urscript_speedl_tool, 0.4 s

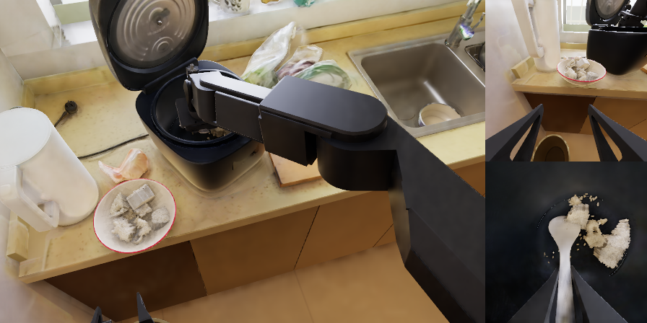R -103 636 526, -19 96 22, 95 12 30, 16. L -227 683 138, -33 24 91, 94 0 34, 70. Camera 773, 0 83 56, 100 0 0

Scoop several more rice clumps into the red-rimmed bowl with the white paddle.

speedl(in_tool([0.010, -0.016, -0.014, 0.01, 0.04, -0.01]), a=5) # right
rq_move(255) # right
speedl(in_tool([0.000, 0.000, 0.000, 0.00, 0.00, 0.00]), a=5) # left
rq_move(75) # left
